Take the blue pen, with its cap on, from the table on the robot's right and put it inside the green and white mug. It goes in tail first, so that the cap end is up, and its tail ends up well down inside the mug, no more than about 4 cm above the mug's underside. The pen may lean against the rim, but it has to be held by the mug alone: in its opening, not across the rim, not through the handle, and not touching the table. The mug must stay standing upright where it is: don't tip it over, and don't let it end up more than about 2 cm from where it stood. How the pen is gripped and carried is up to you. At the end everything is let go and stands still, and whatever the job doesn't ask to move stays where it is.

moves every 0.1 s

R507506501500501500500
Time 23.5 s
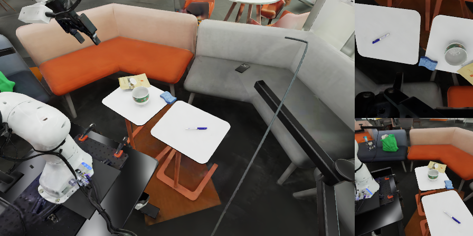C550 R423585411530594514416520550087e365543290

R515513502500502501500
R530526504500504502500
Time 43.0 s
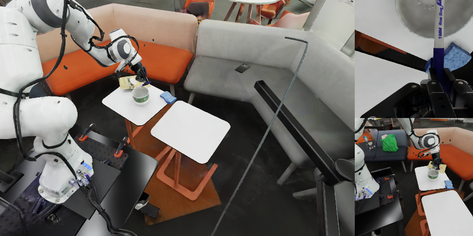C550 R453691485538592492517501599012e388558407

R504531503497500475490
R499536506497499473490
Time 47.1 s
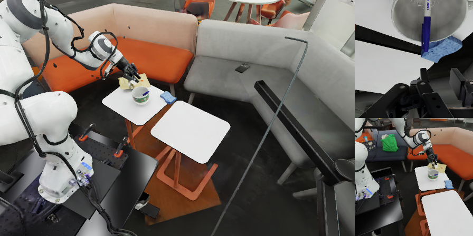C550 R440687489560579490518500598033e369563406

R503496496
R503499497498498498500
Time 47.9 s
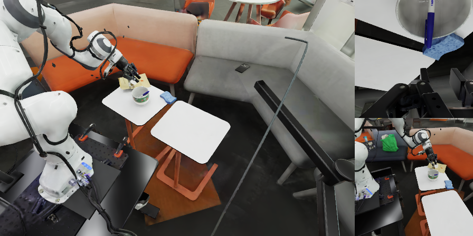C550 R440685487561578489516501599033e368562405

R502503502
R502503502
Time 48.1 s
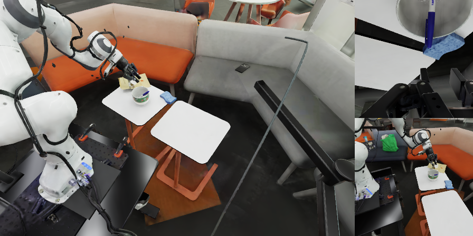C550 R441686487561578489516501599033e368562406

R501502502
R500501503
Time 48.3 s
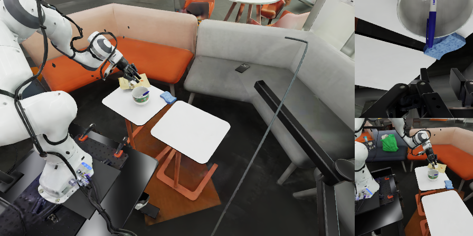C550 R441686487561578489516501599033e368562406

R499500504
R499500504
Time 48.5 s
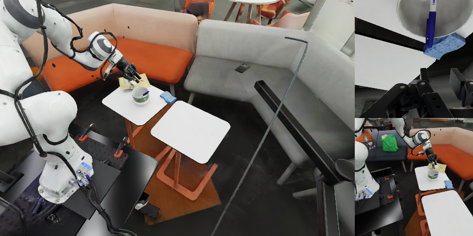C550 R441686487562578489516501599033e368563406

R499500503
R500501502
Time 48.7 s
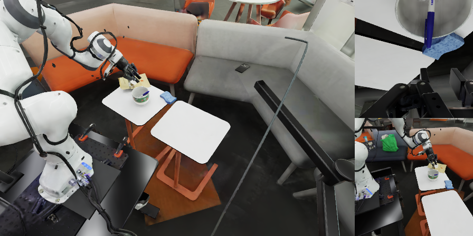C550 R441686488562578489516501599033e368563406

hold
hold
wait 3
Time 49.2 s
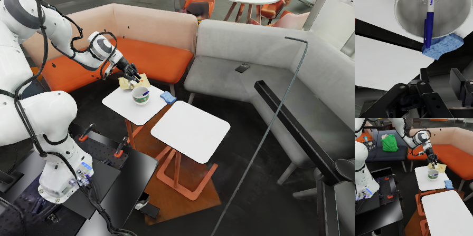C550 R441686488562578489516501599033e368563406

hold
hold
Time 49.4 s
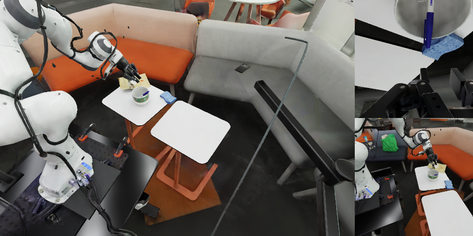C550 R441686488561578489516501599033e368563406

hold
hold
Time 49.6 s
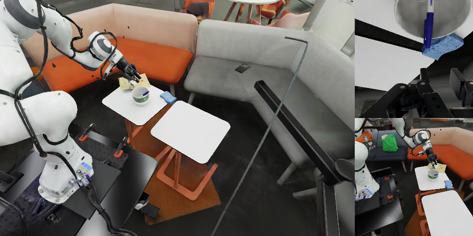C550 R441686488561578489516501599033e368563406

hold
hold
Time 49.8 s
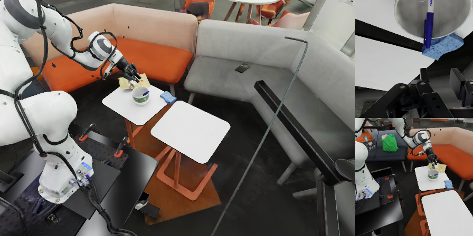C550 R441686488561578489516501599033e368563406

hold
hold
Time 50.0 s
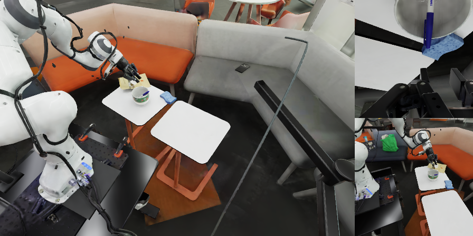C550 R441686488561578489516501599033e368563406

hold
hold
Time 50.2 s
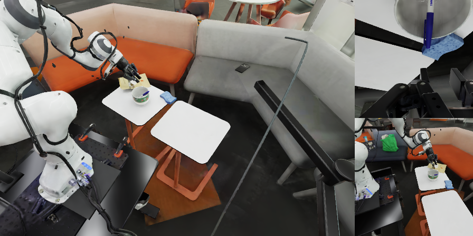C550 R441686488561578489516501599033e368563406

hold
hold
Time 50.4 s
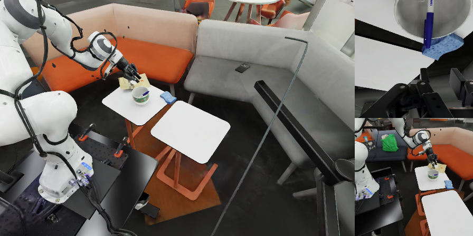C550 R441686488561578489516501599033e368563406

done
